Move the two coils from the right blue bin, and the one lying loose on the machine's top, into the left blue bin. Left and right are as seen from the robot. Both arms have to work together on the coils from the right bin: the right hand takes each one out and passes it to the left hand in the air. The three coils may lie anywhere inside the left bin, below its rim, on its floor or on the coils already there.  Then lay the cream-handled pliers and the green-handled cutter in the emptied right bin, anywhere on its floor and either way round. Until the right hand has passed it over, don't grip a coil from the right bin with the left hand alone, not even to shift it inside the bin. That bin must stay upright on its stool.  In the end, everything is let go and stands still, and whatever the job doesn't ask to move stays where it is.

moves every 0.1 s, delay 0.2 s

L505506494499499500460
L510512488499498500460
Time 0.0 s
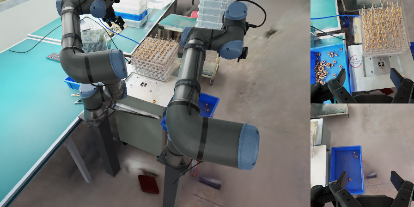C545 R592637469525588541586500449088 L441638558524588540587498451087

L520522478498497501460
L524527473498496501460
L532536464496493502477
L535541459495491502483
L540545455494490502500
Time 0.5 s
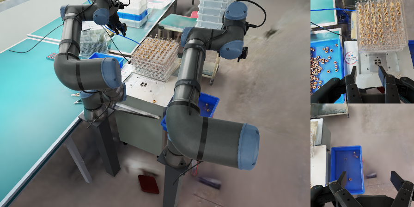C545 R592637469525588541586500449088 L449648548521590538590498456032

L540545455494490502500
L540544455493489502500
L540545454493488503500
L540546455493488502500
L540546455493489502500
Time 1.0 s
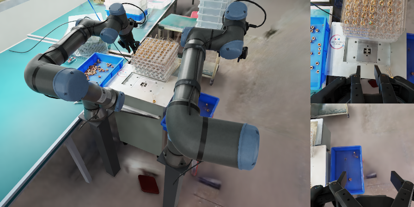C545 R592637469525588541586500449088 L468668528512594531596497472029

L539546455493489502500
L539546455493489503500
L538549457494490503500
L538551458494491502500
L533553464495492501500
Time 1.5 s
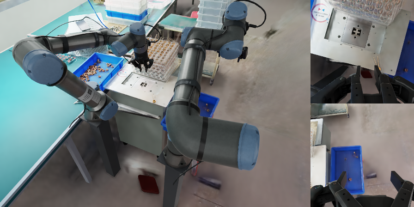C545 R592637469525588541586500449088 L486689507504597522599499489029

L529553468496493501500
L520550481498496501500
L514546488
L505534498
L502525500
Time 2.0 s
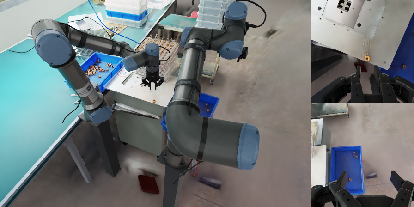C545 R592637469525588541586500449088 L497712495500598517600500498029

L500515502
L500513502
L500506501
L500503501
hold
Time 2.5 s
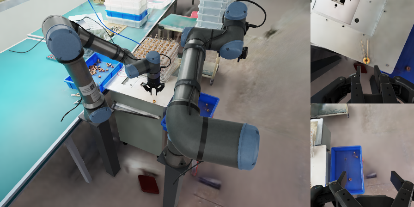C545 R592637469525588541586500449088 L498720495500598517600500498029

hold
L501508502
L501517503
L501529505
L501534505
L501532505
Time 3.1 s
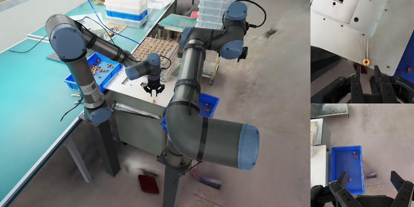C545 R592637469525588541586500449088 L498725496500598518600500498029

L501526504
L500517504
L500513503
L500508502
L500507501
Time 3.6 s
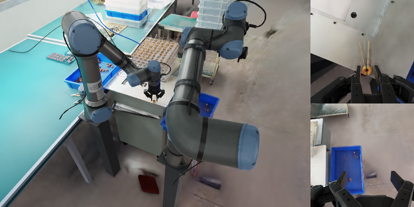C545 R592637469525588541586500449088 L499736498500598518600500498029

L500504500
L500502500
hold
hold
L500501500500500500470
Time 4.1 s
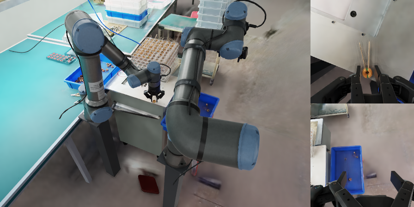C545 R592637469525588541586500449088 L499737498500598518600500498029

L500501500500501500470
L500500500500501500471
L499500500500500500480
L499500500499500500480
L500500500500500500480
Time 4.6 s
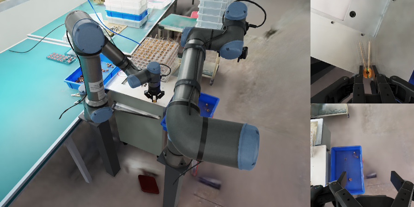C545 R592637469525588541586500449088 L499738498500598518600500497020

hold
hold
hold
hold
R500509504500502500460 L500491499
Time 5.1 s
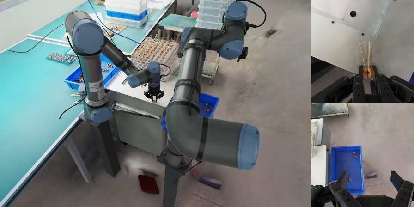C545 R592637469525588541586500449088 L498738498500598517600500498020

R500518508500503501460 L500481497
R501533514499506502460 L488471506
R501542518498508503463 L477468516501502500490
R501556524497513504477 L460473533502505499490
R501563527497515504488 L452479540503509498490
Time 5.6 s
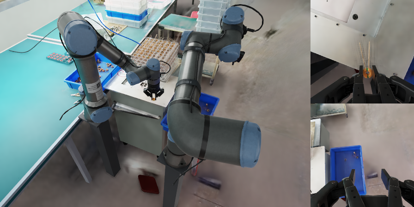C545 R593647473525589539582501443045 L495729500500598518600500497020

R502568529497518505500 L444487548505511497490
R502568529497519505500 L445489549506512497490
R501569529497521506500 L444492550506513498490
R501570529497521506500 L445493550506513498490
R501570529496522506500 L444494550506514497490
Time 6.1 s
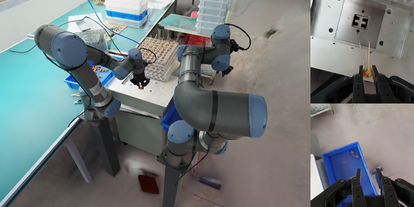C545 R593676486527592527563504423033 L471723520507597524598498480020

R501569529496522506500 L444494550507515497490
R501569529496522506500 L443494550507515497490
R501569529497521506500 L444494550507515497490
R501569529497521506500 L444494550506515497490
R501569529497520506500 L444494549506516497490
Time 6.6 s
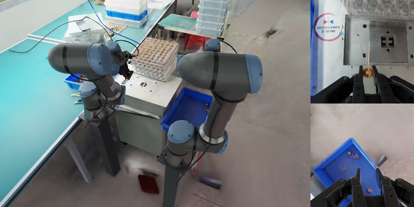C545 R594708499525596513533504406033 L446720543518594531591497458020

R502569527497519506500 L444494550506515497490
R502570526497517505500 L444495550506514497490
R502567522498514504500 L444496550506513498490
R503565520498511503500 L443498549506512498490
R504555513499506502500 L446502546505510498490
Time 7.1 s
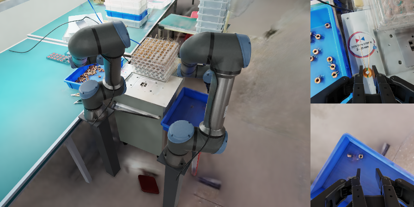C545 R594739511519598502505501400033 L421718565529589534578498438020

R504548508500503501500 L448505544504509498490
R503534503 L458512535502506499490
R502526501 L464516529501504499490
R502516500 L478518517
R501512500 L485516511
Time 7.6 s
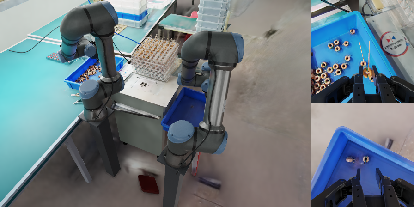C545 R596758515518598500499500400033 L399721583536587534570500428020

R501506500 L493512504
R500503500 L494510503
L497504502
L498502501
hold
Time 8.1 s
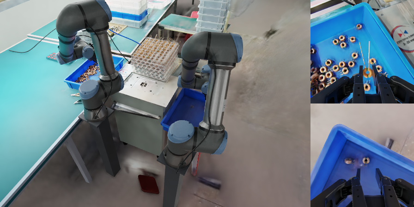C545 R596761515518598500499501400033 L395727586536587534569499428020

hold
R502509500500503502500 L499508501
R504517501500507504500 L499516501
R507528502500512507500 L500528500
R507532502501514508500 L501533499
R506531501501509505500 L501532499
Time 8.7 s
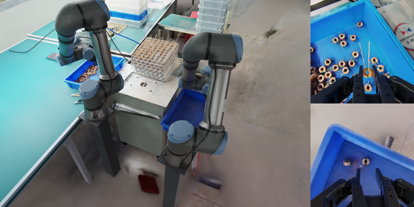C545 R597766515513599499492500400033 L395731586536587535569500428020

R504525501500504502500 L500526500
R502517501 L500518500
R502512501 L500513500
R501508500 L501509499
R501507500 L500507499
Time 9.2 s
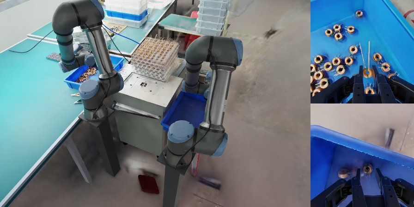C545 R599777515508600498484500401033 L395742586536587535569500428020

R501504500 L501504499
hold
hold
hold
hold
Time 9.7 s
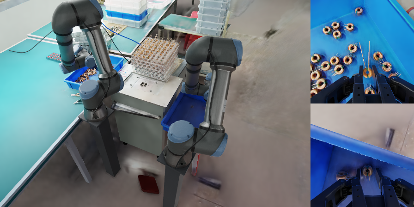C545 R599779515508600498484500401033 L395744586536587534569500428020

R500500501500500500468 L500500500500500500514
R500500500500501500468 L500500500500500501510
R500500500500501500470 L500500500500500501510
R500500499500500500480
R500500499500500500480
R500500500500500500480
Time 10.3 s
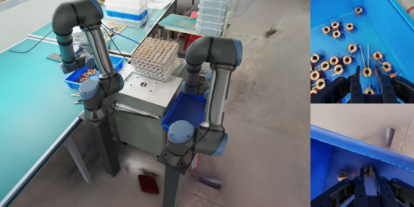C545 R599779515508600498483500401020 L395744586536587534569500428030

hold
hold
hold
R499490500 L498494499
R499481500 L497487498
R493464501 L496476495
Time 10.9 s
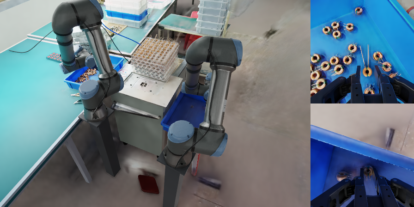C545 R599779515508600498483500401020 L395744586536587534569500428030

R487456502 L496470494
R471448503503492497490 L504464487500501499500
R459448504506485495490 L512462482499501498500
R448451504509476492490 L526463475496503495500
R445454505510474491490 L534466472493504493500
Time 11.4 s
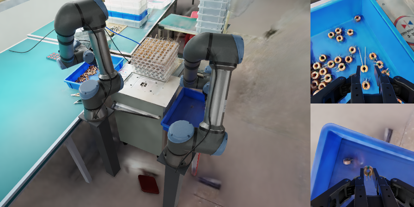C545 R590760515511599502492503400020 L396730581537587534568499427030

R444461505511472490490 L541470469491506491500
R445464505511472491490 L543472469491507490500
R448468505510472491490 L545476469490508489500
R449469505510471490490 L546478470489508488500
R450471505510471490490 L547480469488508487500
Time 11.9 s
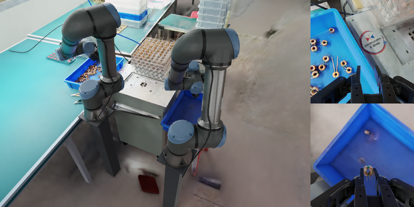C545 R566742517519595525535517408020 L414717568551584518560480423030

R451471504511471490490 L547480469487508487500
R451472504511472491490 L547480469487509487500
R451472504511472490490 L547480469488509487500
R450474504510471490490 L547481469488508487500
R449474504510471490490 L547482469488508488500
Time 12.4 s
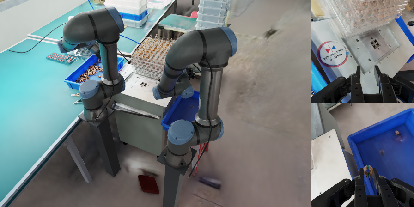C545 R543729519517586548574521436020 L435708554568573495543454423030

R447476503510471491490 L548482469489508489500
R446476503511472491490 L548483469490507489500
R443478504511472491490 L547486471491506490500
R440478504511472490490 L544489472491505491500
R439482504510473491490 L540495476494504494500
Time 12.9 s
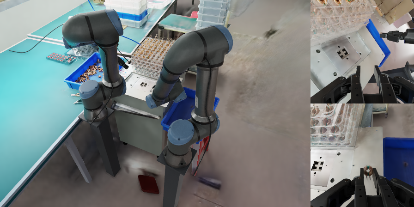C545 R519718521503575566597515479020 L457700540579557475524435428030

R439485503509475491490 L536498478496503496500
R447490503507480493490 L529503485
R452492502506483494490 L523505488
R466495502504489497490 L515507493
R474496502503492498490 L512506495
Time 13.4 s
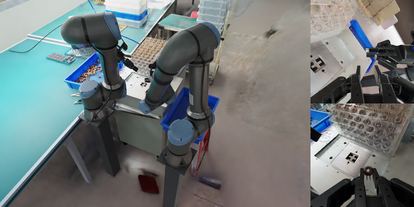C545 R494712522486566574599503516020 L472699531581550469517430431030

R484498501501496499490 L508505497
R488498500501497499490 L507504497
R494499500 L504503498
R497499501 L502501499
hold
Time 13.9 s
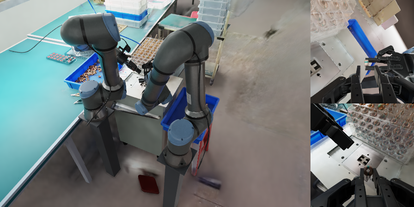C545 R486711522481564574597500524020 L476701529580550469517430431030

hold
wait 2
L508506497
L516511494
L523515491
L524515490
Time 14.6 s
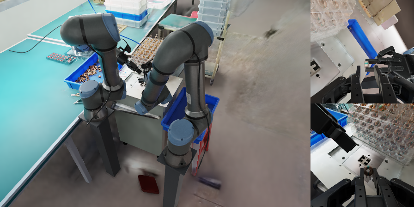C545 R486711522481564574597500524020 L478703529580550469517430431030

L520512492
L515509494
L509505497
L507504497
L503502498
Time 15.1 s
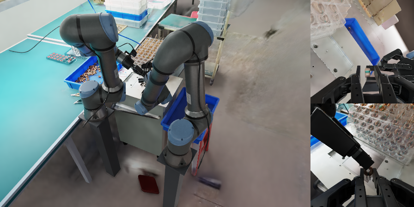C545 R486711523481564574597500524020 L486708526580550469517430431030

L501501499
hold
hold
hold
L500501500500500500470
L500501500500500500470
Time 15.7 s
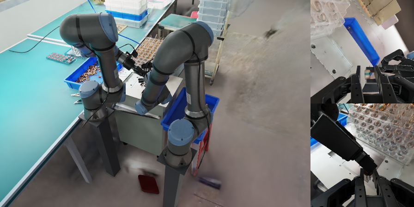C545 R486711523481564574597500524020 L487708525580550469517430431030

L500500500500500500471
L500500500500500500488
L500500500500500500489
L500500500500500500489
R500500500500500500514 L500500500500500499489
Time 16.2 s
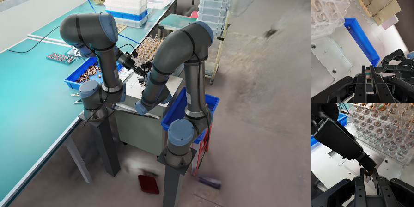C545 R486711523481564574597500524020 L487708525581550469517430431011

R500500500500500500508
R502494493500500500508
R505488486
R522489482499501499500 L492495503
R537495484498502499500 L483490506
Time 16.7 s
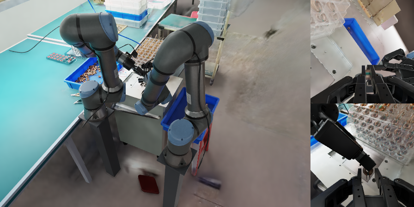C545 R486709521481564574597500524028 L487708525581550469517429431011

R556507490494504499500 L465489510499498503490
R564514495491506499500 L453492511497496506490
R571521501487509498500 L437498512493491514490
R570522503486511497500 L429501512490487519490
R570523506485512497500 L426505511488483524490
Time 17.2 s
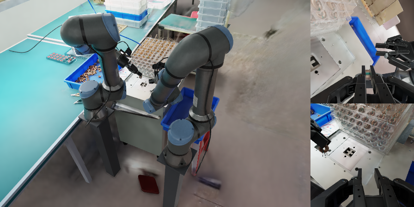C545 R510712517488572568599500517028 L471705529579554470525428435011

R569524506485512497500 L428507510487483524490
R570526506484512497500 L432509509487483525490
R570526505484512496500 L433509508487483525490
R570525505484512496500 L434508508487482526490
R569525505484513496500 L434508507486482526490
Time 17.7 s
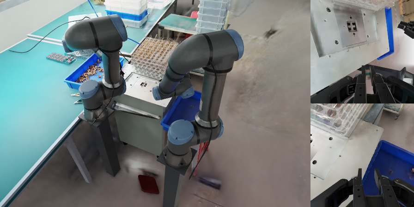C545 R542723520504587550600496498028 L439709532560576475566435462011

R569526506484513497500 L431510508486482525490
R569527506485512497500 L430512508487483525490
R568530506486511497500 L429516510488484523490
R566532506487510497500 L431518510489485521490
R559536506489508498500 L441521510492490514490
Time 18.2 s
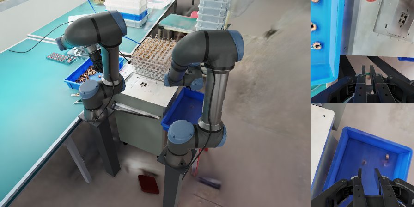C545 R573735523517595526597488481028 L408714536534589471593463495011

R554538506491506499500 L452523509495494508490
R537540504495503499500 L471522508498498503490
R526539504 L482519506
R511531502 L492513505
R507523502 L494511503
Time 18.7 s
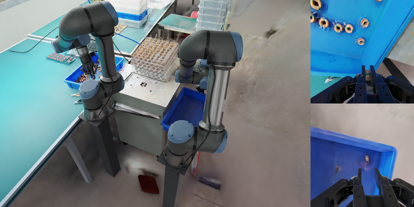C545 R594752525521597513595483474028 L389723540525591467597476508011

R502514501 L497506501
R502511501 L498503500
R500506500
R500503500
hold
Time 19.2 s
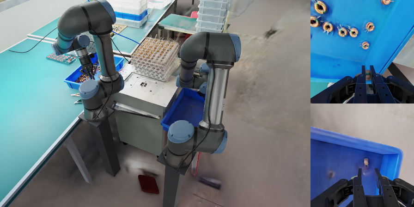C545 R597759526521597512595483474028 L387726540525591466597476508011

hold
R501509500 L494507502
R503517501 L487513505
R506529503 L479524508
R508534504 L476529509
R507532504 L481531507
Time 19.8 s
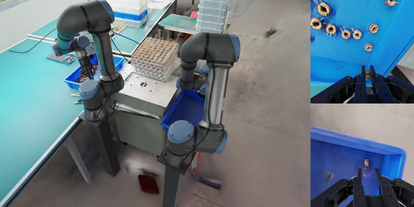C545 R598764526521597513595483474028 L383730542525591466597476508011

R506526503 L487528505
R503517502 L494521502
R503513501 L498516500
R501508501 L500510500
R502507501 L500508500
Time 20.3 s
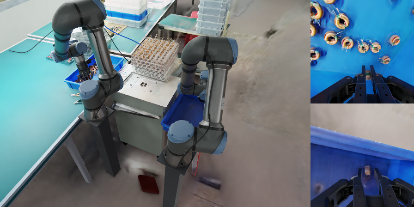C545 R600775528521597512595483474028 L378742544525591466597476508011

R500504501 L500504500
hold
hold
hold
R500500500500501501472 L501500500500501500519
